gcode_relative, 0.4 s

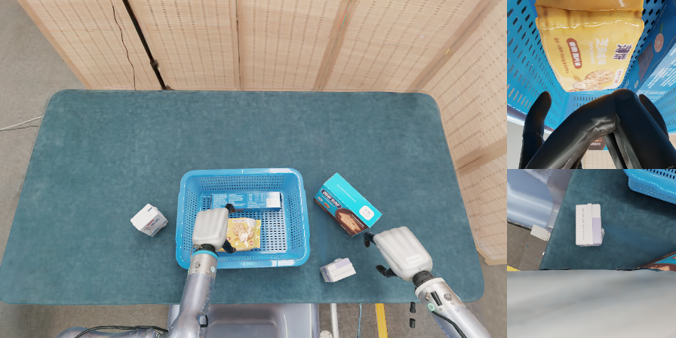R 298 -320 151, -13 32 -94, 93 36 -1, 46, tips -20 92 120, -34 130 136, -34 78 85, -46 79 69, -62 78 62. L 358 31 88, 4 -64 -77, 100 6 0, 93, tips 27 76 133, 37 155 133, 37 79 83, 48 81 66, 63 82 57. Camera 230 -16 856, 38 -1 -93, 3 -100 2

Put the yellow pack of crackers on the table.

T1 G91 G1 X0.0 Y0.0 Z0.0 A-0.2 B-0.1 C0.0 S53.3
T2 G91 G1 X0.8 Y0.2 Z-7.5 A-0.3 B0.1 C-0.3 S98.9
